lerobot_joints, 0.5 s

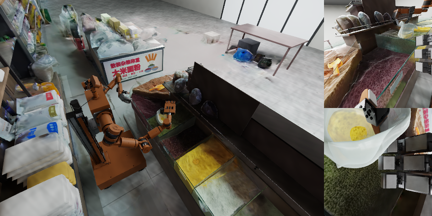R joints 145 -81 -98 -49 -78 -54 98, 682 -137 239, -7 11 -99, -100 -8 6, 12, tips -135 -58 126, -117 -80 119, -87 -99 112, -67 -125 99. L joints -97 -53 -119 85 -104 -136 -22, 430 437 202, 93 2 -38, 14 -95 29, 121, tips -132 38 143, -216 178 107, -191 209 105, -161 233 94. Torso joints 513. Base. Head 0 41. Camera 25 -1209 1517, 35 63 -69, 87 -49 0
{"right_j1.pos": 145.3, "right_j2.pos": -81.1, "right_j3.pos": -98.2, "right_j4.pos": -49.1, "right_j5.pos": -78.1, "right_j6.pos": -53.5, "right_j7.pos": 97.8, "right_grip.pos": 10, "right_thumb_x.pos": -134.9, "right_thumb_y.pos": -57.6, "right_thumb_z.pos": 126.2, "right_index_x.pos": -117.1, "right_index_y.pos": -79.7, "right_index_z.pos": 118.6, "right_middle_x.pos": -86.7, "right_middle_y.pos": -98.7, "right_middle_z.pos": 112.4, "right_ring_x.pos": -67.0, "right_ring_y.pos": -124.7, "right_ring_z.pos": 99.4, "left_j1.pos": -97.1, "left_j2.pos": -53.3, "left_j3.pos": -118.6, "left_j4.pos": 85.0, "left_j5.pos": -104.3, "left_j6.pos": -136.3, "left_j7.pos": -22.0, "left_grip.pos": 100, "left_thumb_x.pos": -131.5, "left_thumb_y.pos": 37.6, "left_thumb_z.pos": 143.1, "left_index_x.pos": -216.4, "left_index_y.pos": 177.8, "left_index_z.pos": 106.6, "left_middle_x.pos": -191.2, "left_middle_y.pos": 208.7, "left_middle_z.pos": 105.1, "left_ring_x.pos": -161.3, "left_ring_y.pos": 232.8, "left_ring_z.pos": 93.6, "t1.pos": 513.0, "forward.pos": 0.0, "left.pos": 0.0, "turn_left.pos": 0.0, "pan.pos": 0.0, "tilt.pos": 41.1}

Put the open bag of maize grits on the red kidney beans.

{"right_j1.pos": 145.1, "right_j2.pos": -81.0, "right_j3.pos": -98.4, "right_j4.pos": -49.0, "right_j5.pos": -78.4, "right_j6.pos": -53.6, "right_j7.pos": 97.5, "right_grip.pos": 0, "right_thumb_x.pos": -139.1, "right_thumb_y.pos": -61.3, "right_thumb_z.pos": 120.5, "right_index_x.pos": -120.4, "right_index_y.pos": -80.3, "right_index_z.pos": 110.7, "right_middle_x.pos": -70.1, "right_middle_y.pos": -80.4, "right_middle_z.pos": 93.0, "right_ring_x.pos": -50.5, "right_ring_y.pos": -106.0, "right_ring_z.pos": 82.7, "left_j1.pos": -97.1, "left_j2.pos": -53.3, "left_j3.pos": -118.6, "left_j4.pos": 85.0, "left_j5.pos": -104.3, "left_j6.pos": -136.3, "left_j7.pos": -22.0, "left_grip.pos": 100, "left_thumb_x.pos": -131.5, "left_thumb_y.pos": 37.6, "left_thumb_z.pos": 143.1, "left_index_x.pos": -215.8, "left_index_y.pos": 177.4, "left_index_z.pos": 107.1, "left_middle_x.pos": -190.6, "left_middle_y.pos": 208.1, "left_middle_z.pos": 105.7, "left_ring_x.pos": -161.3, "left_ring_y.pos": 232.8, "left_ring_z.pos": 93.6, "t1.pos": 513.0, "forward.pos": 0.0, "left.pos": 0.0, "turn_left.pos": 0.0, "pan.pos": 0.0, "tilt.pos": 41.1}
